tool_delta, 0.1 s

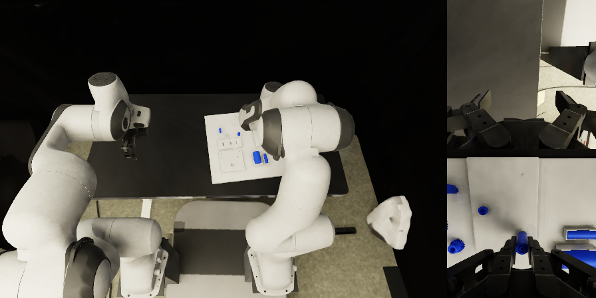R 193 1073 702, 0 100 0, 13 0 -99, 15. L -311 843 497, 0 100 -4, 3 -4 -100, 85. Camera 1140, 1 86 50, 100 -1 0

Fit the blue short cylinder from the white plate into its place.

R500501486500500500485
